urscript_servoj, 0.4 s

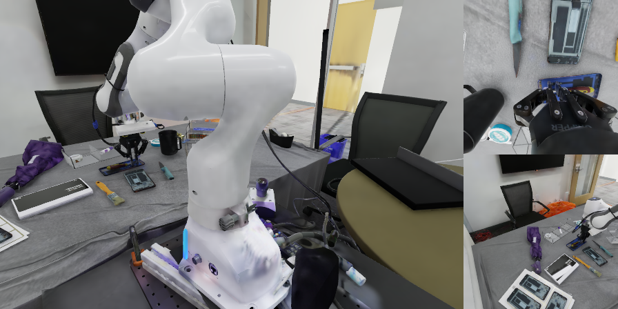R joints -24 47 22 -101 -27 142 16, 647 -30 21, -1 0 -100, 6 100 0, 16. Camera -315 224 433, 72 -58 -38, -63 -78 0
servoj([-0.4152, 0.8131, 0.3894, -1.7610, -0.4780, 2.4776, 0.2851])
rq_move(209)

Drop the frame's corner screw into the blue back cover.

servoj([-0.4682, 0.6990, 0.4599, -1.7845, -0.4306, 2.3858, 0.2530])
rq_move(213)
